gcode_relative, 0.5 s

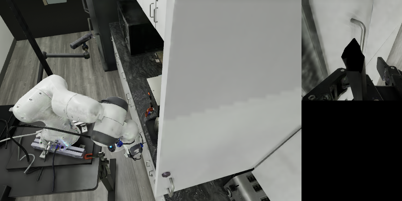R 386 139 -91, 43 55 -72, -79 -17 -59, 30. Camera 438 -577 1162, 5 66 -75, 100 -8 0

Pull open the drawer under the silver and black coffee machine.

G91 G1 X18.5 Y26.1 Z-27.7
